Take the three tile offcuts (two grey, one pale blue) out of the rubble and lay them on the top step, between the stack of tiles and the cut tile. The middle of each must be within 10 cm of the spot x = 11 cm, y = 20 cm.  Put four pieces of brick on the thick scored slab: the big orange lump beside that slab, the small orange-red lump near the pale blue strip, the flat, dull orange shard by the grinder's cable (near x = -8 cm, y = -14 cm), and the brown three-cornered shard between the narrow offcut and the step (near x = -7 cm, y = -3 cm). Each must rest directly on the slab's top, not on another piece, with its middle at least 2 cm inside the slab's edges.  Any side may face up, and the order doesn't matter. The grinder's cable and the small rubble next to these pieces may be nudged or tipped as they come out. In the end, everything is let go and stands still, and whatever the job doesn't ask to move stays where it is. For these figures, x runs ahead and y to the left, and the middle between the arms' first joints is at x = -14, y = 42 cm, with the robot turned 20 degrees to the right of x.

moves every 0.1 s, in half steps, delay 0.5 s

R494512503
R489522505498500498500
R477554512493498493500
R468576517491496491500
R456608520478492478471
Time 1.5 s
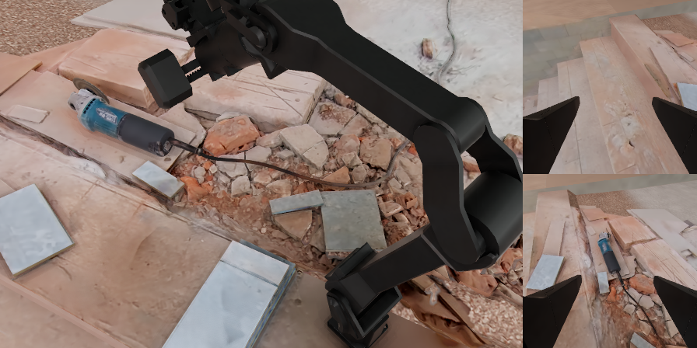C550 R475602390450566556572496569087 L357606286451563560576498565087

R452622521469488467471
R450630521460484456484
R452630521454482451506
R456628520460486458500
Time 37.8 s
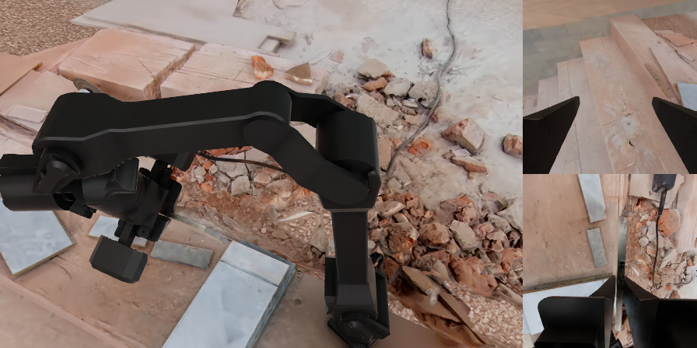C550 R459638346519590539532457584006 L357606286451563560576498565086

R494532495
R497522494
R495520487
R494518479
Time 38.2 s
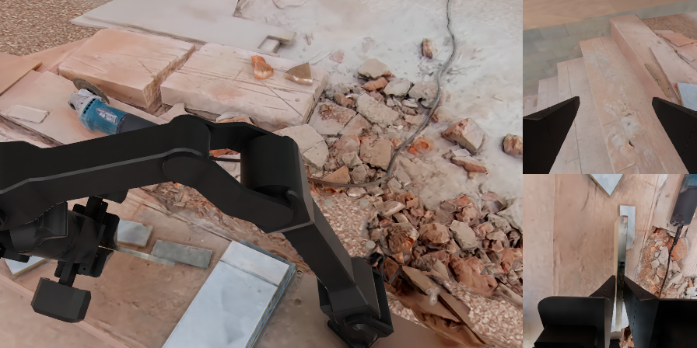C550 R445646339515590540524457587006 L357606286451563560576498565086

R492514475
R490516475
R491522471
R491528471
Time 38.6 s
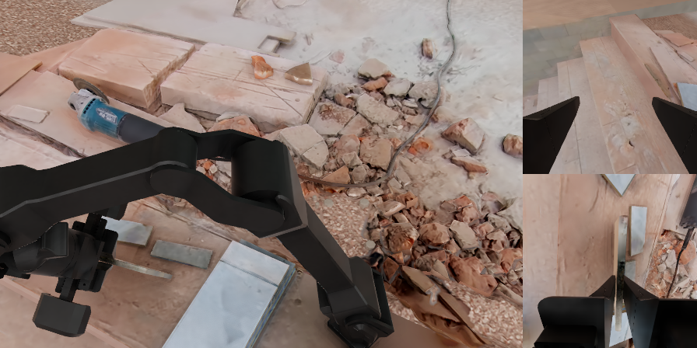C550 R444651337515590541524457587006 L357606286451563560576498565086

R491530469
R493534471
R494536475498502498492
R496540480498500498491
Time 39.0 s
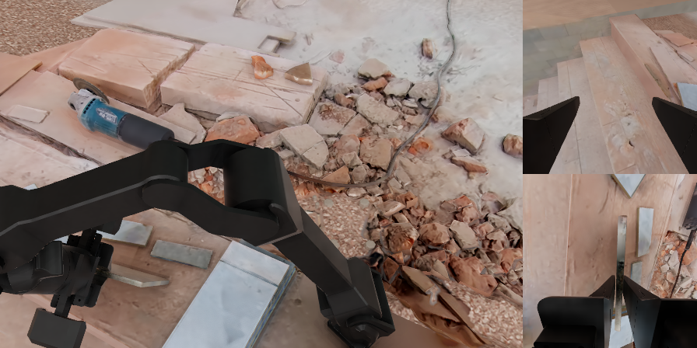C550 R442653333514589542524455586007 L357606286451564560576498565086

R498540484498500498490
R499538486498502498489
R501542488496502496488
R501532490496502496510
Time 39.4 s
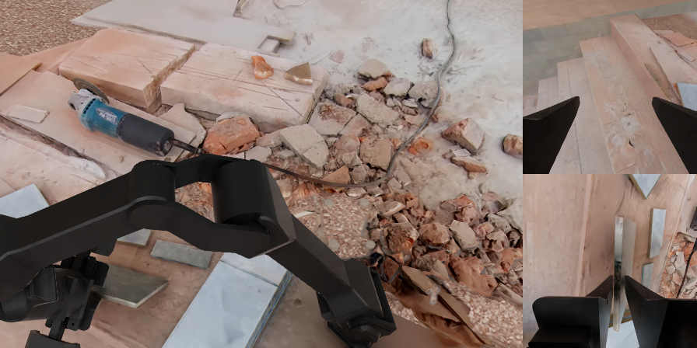C550 R440657328513589543524455586012 L357606286451564560576498565086

R501520492498502498510
R499512490498500498528
R497498488498500500518
R497494492500500502508
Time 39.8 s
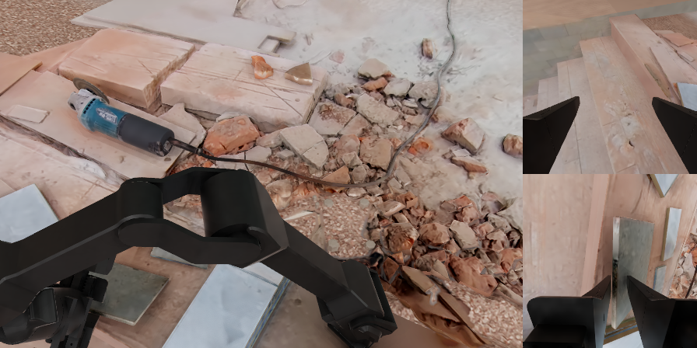C550 R439664326514589543524455586015 L357606286451564560576498565086

hold
hold
hold
hold
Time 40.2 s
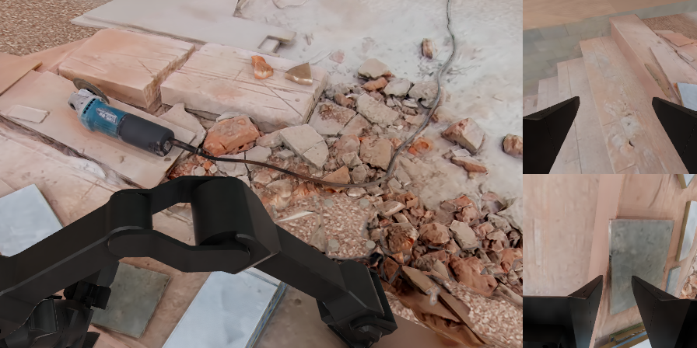C550 R439667323515590541524457587046 L357606286451564560576498565086

hold
R500486500
R500474500
R513456511500504502500
R528444523500508502500
R558452546500516504500
R580466564500520504500
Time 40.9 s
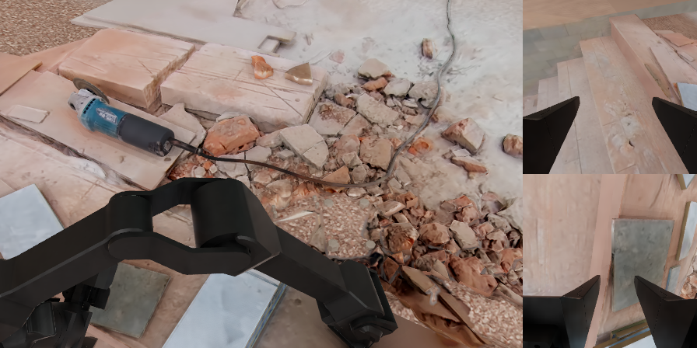C550 R439666323515590541524457587041 L357606286451564560576498565086

R599482580499534508500
R606488585499544512500
R608496585500560516505
R606500585500572518505
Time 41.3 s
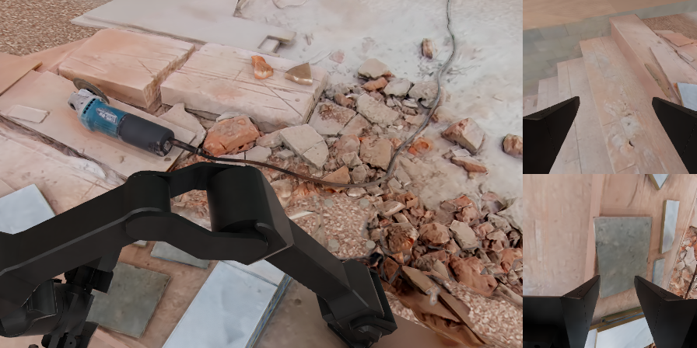C550 R445656327516590540529457586041 L357606286451564560576498565086

R597502576500578520508
R590504571498578522506
R582506564498578522500
R578506564498578522500
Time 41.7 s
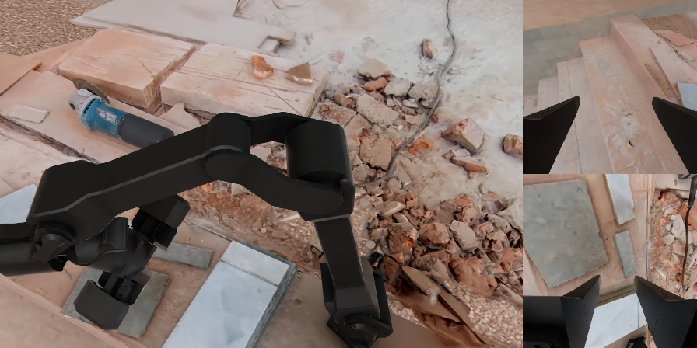C550 R465653345520592534556461573044 L357606286451564560576498565086

R578508564500578522500
R580510564500578522500
R586512569500578522500
R589512573500578522500
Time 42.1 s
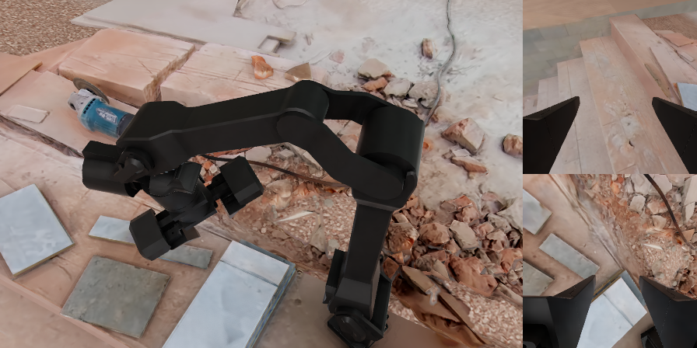C550 R485653362521595522591472532053 L357606286451564560576498565086

R599516580500572520500
R604520584498566518500
R606526589499552514500
R604528588501538512500
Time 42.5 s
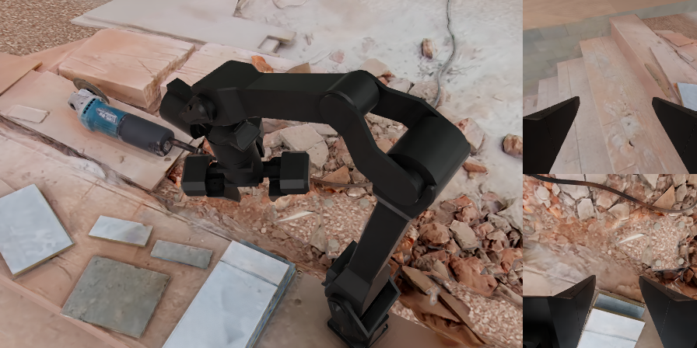C550 R503654376516598512597487478053 L357606286451564560576498565086

R591534575501526508500
R578536564499518506500
R546532541500508502500
R526526525
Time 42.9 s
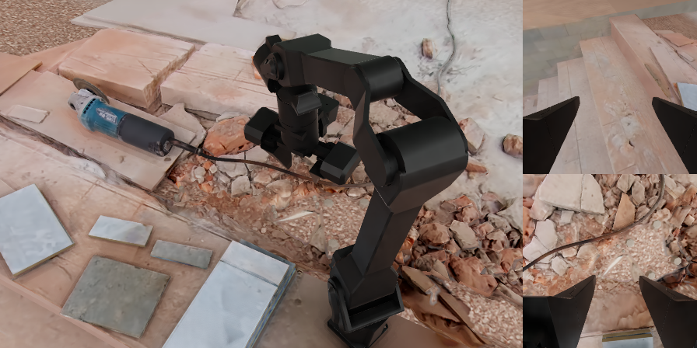C550 R525658392508600506577498437053 L357606286451564560576498565086

R507516509
R502504504
hold
hold
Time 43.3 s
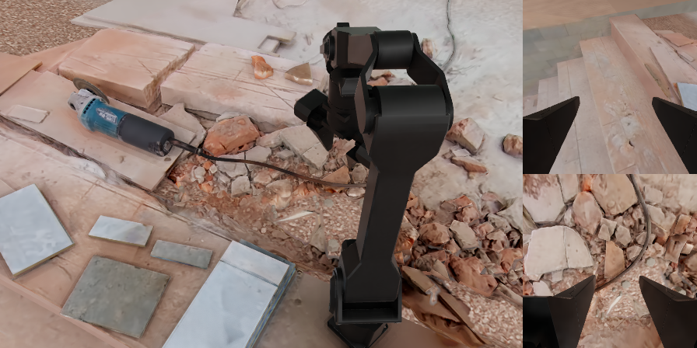C550 R542665405504600505568501427053 L357606286451564560576498565086

hold
hold
R500512500
R500522500
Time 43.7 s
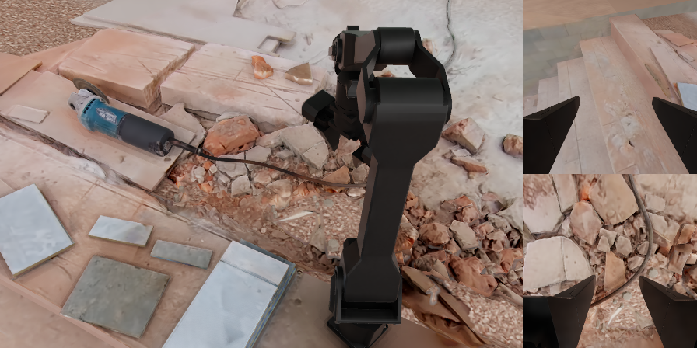C550 R542667406504600505568501427053 L357606286451564560576498565086

R498542498
R498554498498502500500
R498554498
R500548500
R500538500
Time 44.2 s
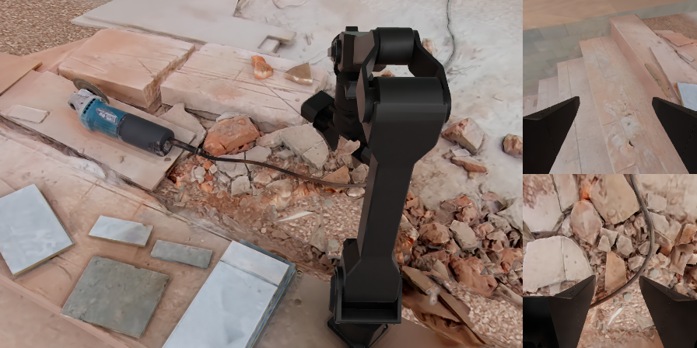C550 R542669406504600505568501427053 L357606286451564560576498565086

R500530500
R500516498500500500460
R500506498500500500460
R498500498500500500463
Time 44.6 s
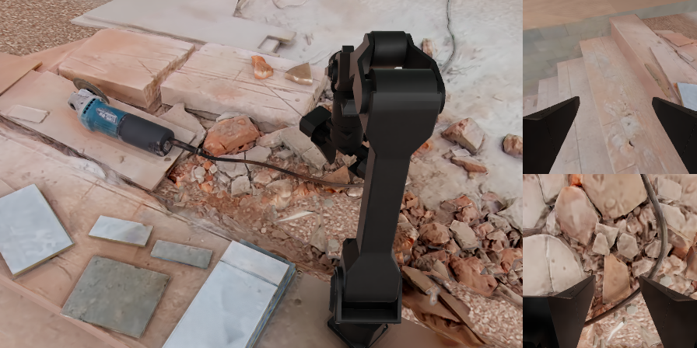C550 R542679406504600505567501426053 L357606286451564560576498565086

R500502498498500500468
R498502498498500502468
R498500500500500502468
hold
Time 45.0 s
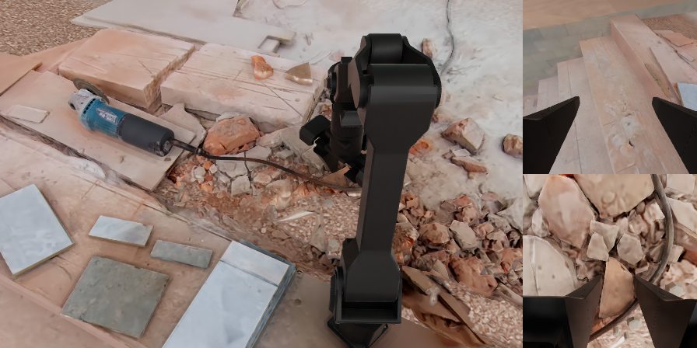C550 R542682406505600505567501426033 L357606286451564560576498565086

hold
hold
hold
R500490500
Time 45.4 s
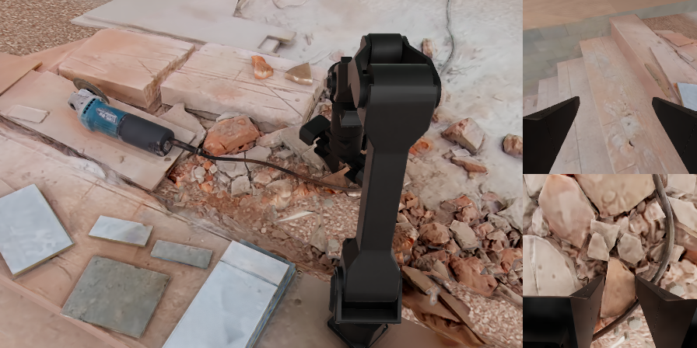C550 R542682406504600505567501426033 L357606286451564560576498565086

R500480500
R501464506
R503454508
R515464530
R528478547
R536486560
R536488562
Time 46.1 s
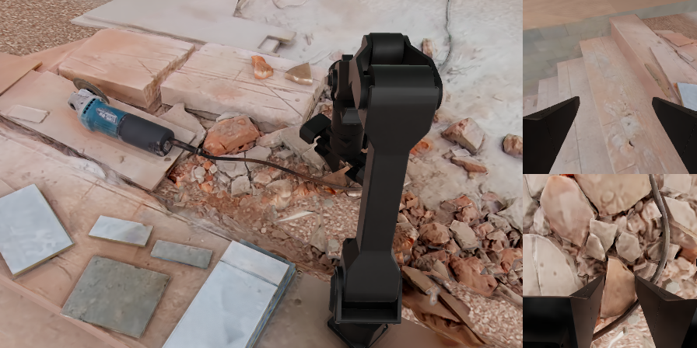C550 R542680406504600504567500426033 L357606286451564560576498565086

R528490547
R519494530
R509498513
R503498506
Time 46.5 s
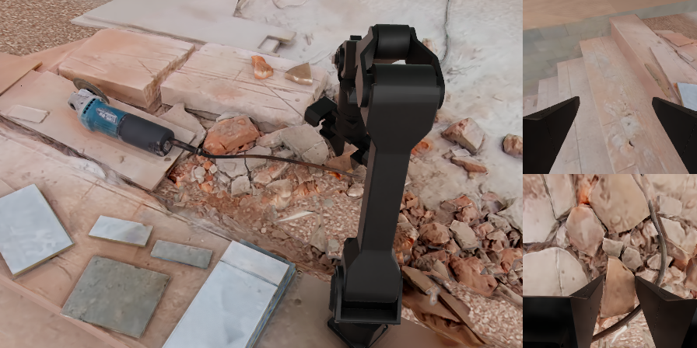C550 R546674413503600504567501426033 L357606286451564560576498565086

R502498502
hold
R497488506502498498490
R493476507502496498490
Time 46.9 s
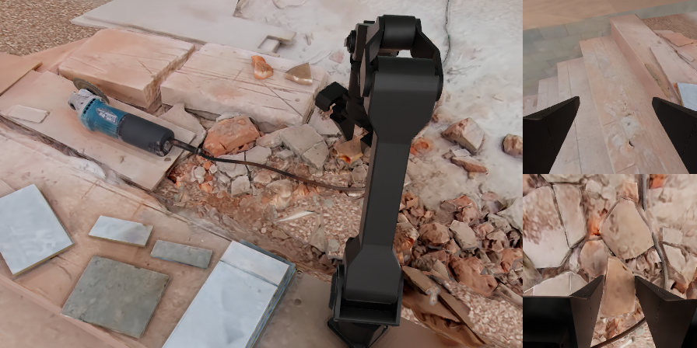C550 R550674420503600504567501426033 L357606286451564560576498565086

R470464523504490498490
R450456535504484496490
R424454555509466495490
R409458568513452495490
R409468570515438493490
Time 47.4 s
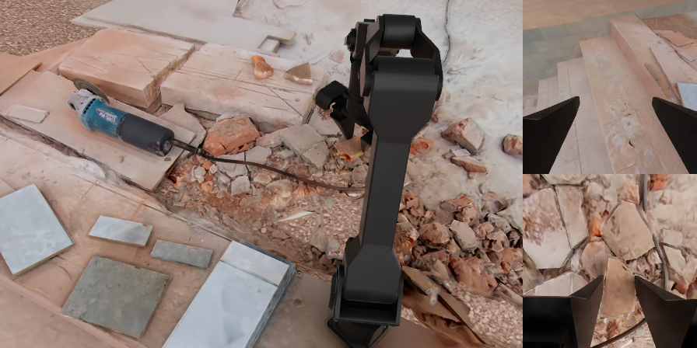C550 R549672421503600505568501427033 L357606286451564560576498565086

R415476564517432492490
R424482557517428492490
R426484555519426492490
R424488557519428492490
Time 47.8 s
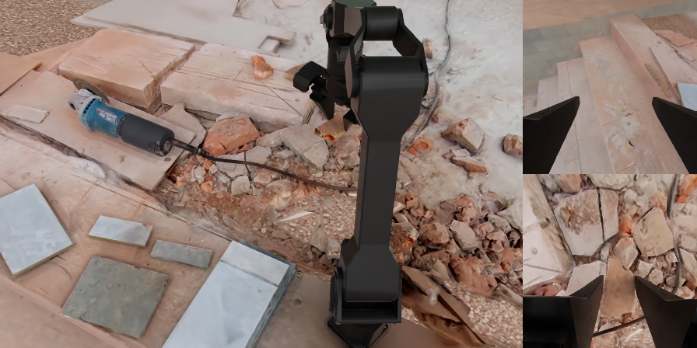C550 R535664431504599511582503443033 L357606286451564560576498565086

R420488559519428492490
R411492566517432492490
R401498573515436493490
R405508571513454495490
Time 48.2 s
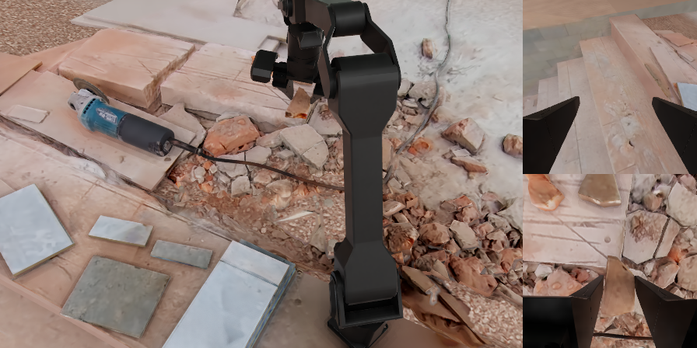C550 R517660442501597523599502489033 L357606286451564560576498565086

R413518564508470497490
R439530544506484499490
R463538529504494500490
R485536515
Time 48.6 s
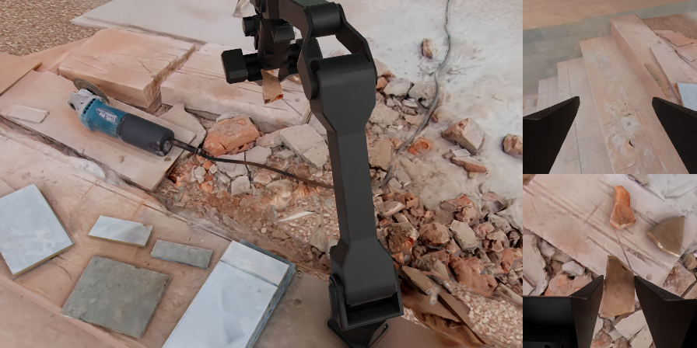C550 R499659454492594532593496536033 L357606286451564560576498565086

R495528508500500498490
R502512502500500498522
R502506500500500500522
R502508498498500500521
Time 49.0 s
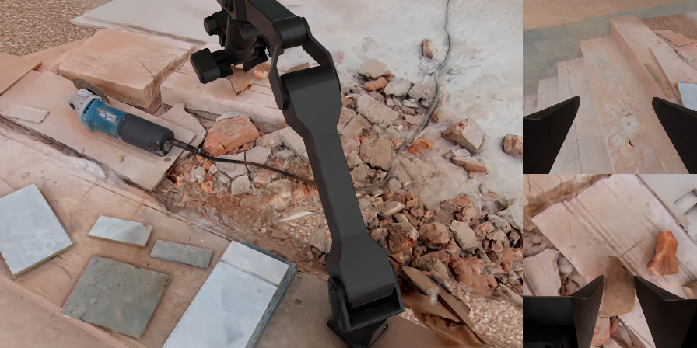C550 R485665463487593534586493550033 L357606286451564560576498565086

hold
hold
hold
hold
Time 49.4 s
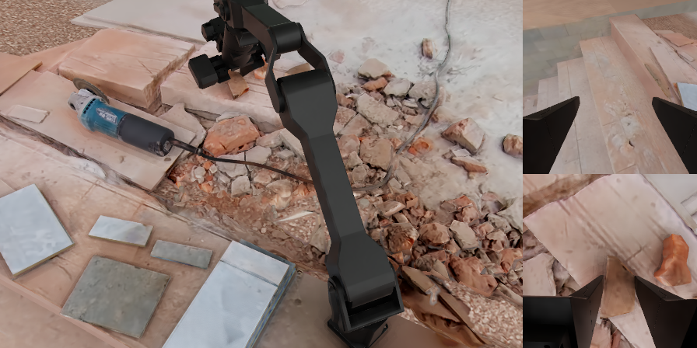C550 R484668464488593535587493549052 L357606286451564560576498565086

hold
hold
hold
hold
